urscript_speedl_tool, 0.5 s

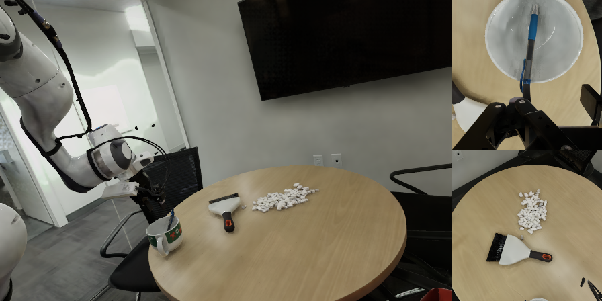R -350 369 833, 16 96 24, -93 6 37, 58. Camera 514, -6 26 96, 97 24 0

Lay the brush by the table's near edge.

speedl(in_tool([-0.058, -0.101, 0.022, -0.05, 0.11, -0.19]), a=5)
rq_move(88)
